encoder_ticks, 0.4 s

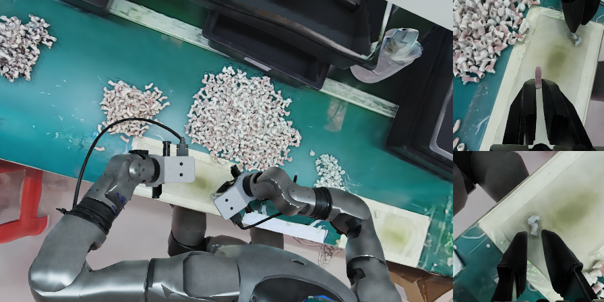R joints -59 -15 77 -14 -6 40 66, 98 82 29, -40 37 -84, 67 74 0, 14. L joints 38 83 8 -21 -32 -2 -46, 133 193 70, 14 -62 -77, -96 -27 5, 7. Camera 162 241 735, 6 -20 -98, 27 -94 20
1382,1873,2920,1885,1980,2508,2796,14,2476,2988,2144,1809,1689,2028,1524,7

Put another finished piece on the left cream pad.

1540,1691,2810,1653,2009,2646,2742,16,2295,2965,1985,1834,1587,2125,1457,1
